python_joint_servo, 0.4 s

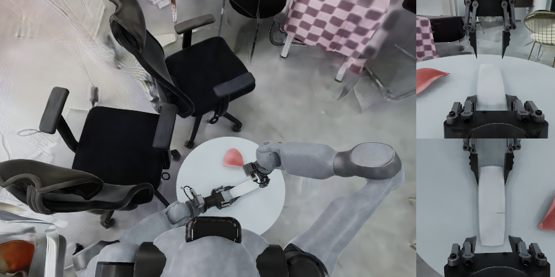R joints -139 -48 73 106 22 -26 -47, 382 -211 52, 0 0 -100, 90 43 0, 56. L joints 58 -58 25 -95 -16 0 10, 338 -120 10, 40 -85 -34, -90 -43 0, 49. Camera -4 9 1279, 43 0 -90, 1 -100 0
right.servo_j([-2.432, -0.830, 1.267, 1.854, 0.382, -0.461, -0.815])
right.gripper.move(0.056)
left.servo_j([1.015, -1.007, 0.443, -1.660, -0.286, 0.004, 0.166])
left.gripper.move(0.049)

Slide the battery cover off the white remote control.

right.servo_j([-2.315, -0.940, 1.088, 1.857, 0.544, -0.402, -0.677])
left.servo_j([1.016, -1.006, 0.444, -1.657, -0.284, 0.013, 0.164])
left.gripper.move(0.034)
